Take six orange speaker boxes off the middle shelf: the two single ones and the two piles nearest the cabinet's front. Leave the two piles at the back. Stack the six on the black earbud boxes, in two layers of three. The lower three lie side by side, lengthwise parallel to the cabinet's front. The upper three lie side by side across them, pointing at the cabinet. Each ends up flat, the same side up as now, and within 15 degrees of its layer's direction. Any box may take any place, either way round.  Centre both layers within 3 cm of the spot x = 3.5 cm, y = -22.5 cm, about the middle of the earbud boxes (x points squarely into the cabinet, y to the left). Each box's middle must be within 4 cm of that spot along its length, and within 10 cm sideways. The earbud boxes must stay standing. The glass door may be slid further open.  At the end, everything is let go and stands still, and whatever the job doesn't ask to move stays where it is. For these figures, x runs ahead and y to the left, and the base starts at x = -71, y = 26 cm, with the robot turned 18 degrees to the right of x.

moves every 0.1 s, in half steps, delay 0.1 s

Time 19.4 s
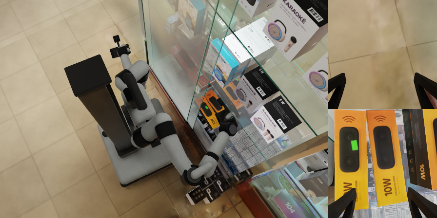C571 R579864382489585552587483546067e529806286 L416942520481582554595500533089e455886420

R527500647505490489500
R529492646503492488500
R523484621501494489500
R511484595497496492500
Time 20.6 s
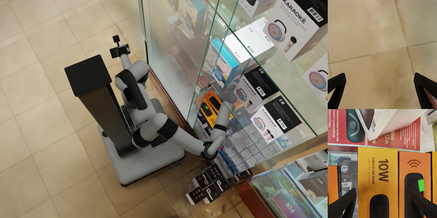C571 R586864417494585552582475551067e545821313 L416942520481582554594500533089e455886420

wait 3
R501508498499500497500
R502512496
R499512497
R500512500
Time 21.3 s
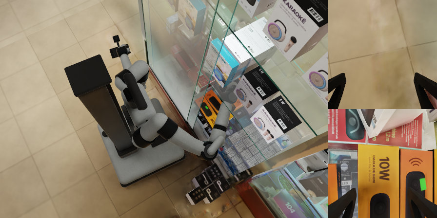C571 R586865417495586551582475551067e545822312 L416942520481582554594500533089e455886420

R499516502
R497520501
R497520501
R499518502
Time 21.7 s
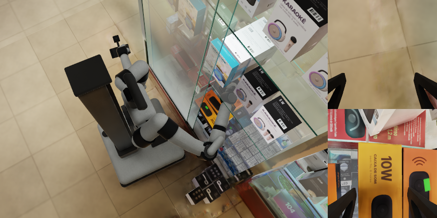C571 R586868416495586551582475551067e545823312 L416942520481582554594500533089e455886420

R499518502
R500518500
R499520502
R499516502
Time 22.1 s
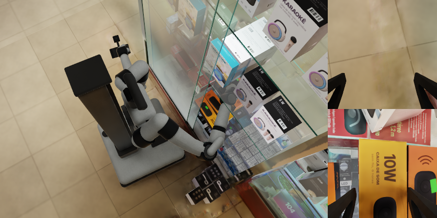C571 R586871416495586551582475551067e545824313 L416942520481582554594500533089e455886420

R496514500497502507500
R492512498491502515500
R488512497487500523500
R487506499487498523500
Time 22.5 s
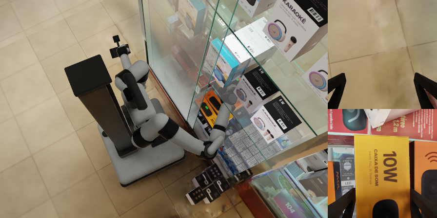C571 R586874415489588546585484551067e545824315 L416942520481582554594500533089e455886420

R486502502489498524500
R486502502489500524500
R489500504493500514500
R493498506
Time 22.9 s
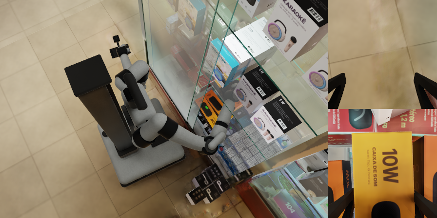C571 R585875414478589539586499551067e546824319 L416942520481582554594500533089e455886420

R494496504502498501460
R495496502502498501460
R495496502502500501460
R496498505502500501460
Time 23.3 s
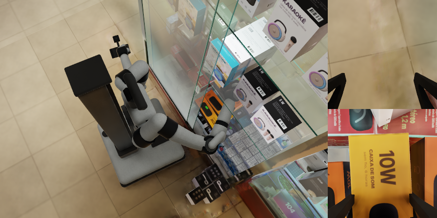C571 R584875415477589539586500551056e547823320 L416942520481582554594500533089e455886420

R496498505502498501460
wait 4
R502488496
R502476492
R502468477
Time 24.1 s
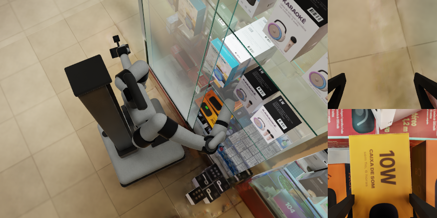C571 R583874415476589539585501552056e546823318 L416942520481582554594500533089e455886420

R507464461
R517466422
R520466392504502497490
R516478366
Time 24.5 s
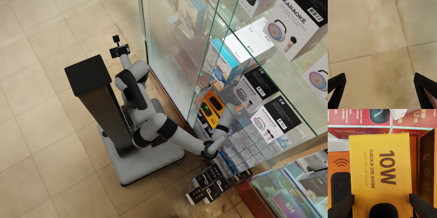C571 R583868403475588540584499554056e543818308 L416942520481582554594500533089e455886420

R512494353500506500490
R501502352
R499498356502506496490
R491496359502506496490
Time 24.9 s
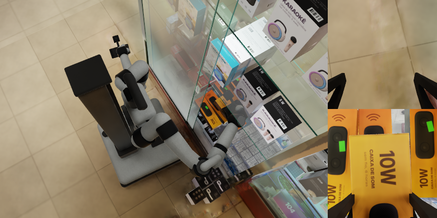C571 R582867375474587542585500553056e533809289 L416942520481582554594500533089e455886420

R486498356499506497490
R479504357497508496490
R471510360497508496490
R459530366496508498490
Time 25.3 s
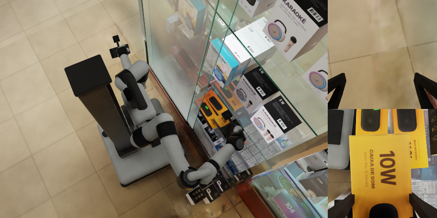C571 R577867348477587544586497550056e518796278 L416942520481582554594500533089e455886420

R454544372496508500490
R452564385496506500490
R457576394494504499490
R465596400494502499490
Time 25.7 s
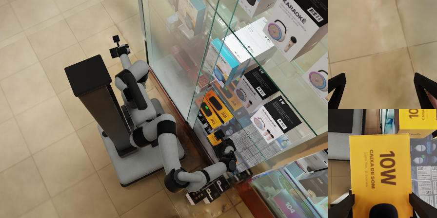C571 R567879327479587544588498547056e509788276 L416942520481582554594500533089e455886420

R467606410495502502490
R475616417
R478618425496498500490
R483624437
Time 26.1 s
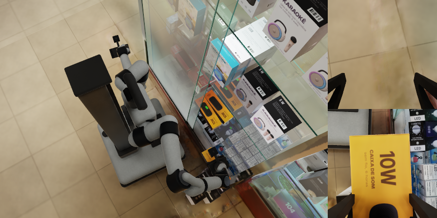C571 R563900309480589541589499546056e513795276 L416942520481582554594500533089e455886420

R487626439
R491630443498498504490
R501628450
R502628463
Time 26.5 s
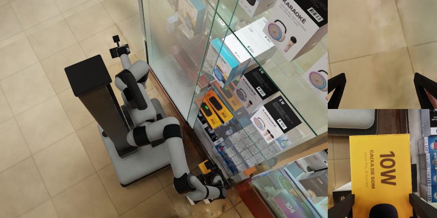C571 R562924297478589540588500547056e519813276 L416942520481582554594500533089e455886420

R496630471
R492606489
R492580503
R494550508
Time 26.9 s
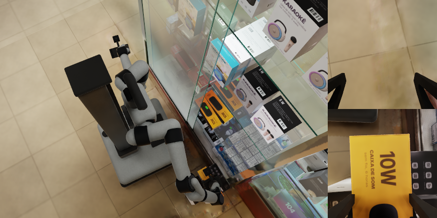C571 R561946294477588541588501547056e522833278 L416942520481582554594500533089e455886420

R505532498
R503520495
R500514496
R497510496
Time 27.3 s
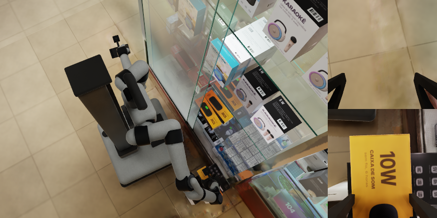C571 R562950294478588542588500547056e522839279 L416942520481582554594500533089e455886420

R501508494
R501506494
R498504495
R498504495497498501524
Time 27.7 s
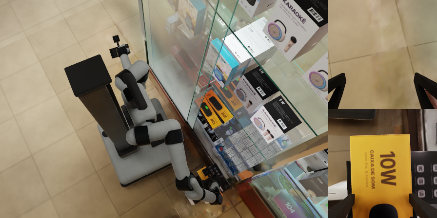C571 R562950294479589541588500547056e522840279 L416942520481582554594500533089e455886420

R498502495497498501524
R498502495497498501521
R498502495
R498502495
